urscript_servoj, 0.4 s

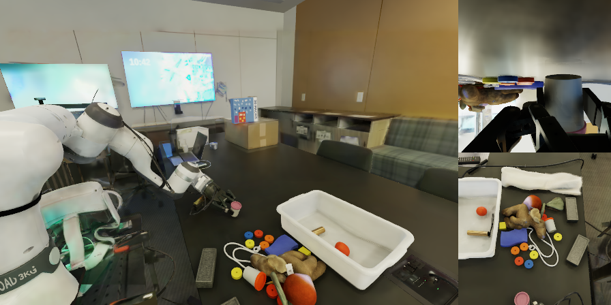R joints 81 85 -47 -86 -10 128 126, 577 243 40, 47 -77 -44, 86 51 3, 41. Camera 277 -432 553, 38 88 -30, 91 -41 -5
servoj([1.4196, 1.4807, -0.8253, -1.5027, -0.1732, 2.2318, 2.2047])
rq_move(130)

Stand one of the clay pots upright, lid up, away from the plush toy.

servoj([1.3811, 1.4865, -0.7926, -1.4639, -0.2128, 2.1974, 2.2143])
rq_move(253)
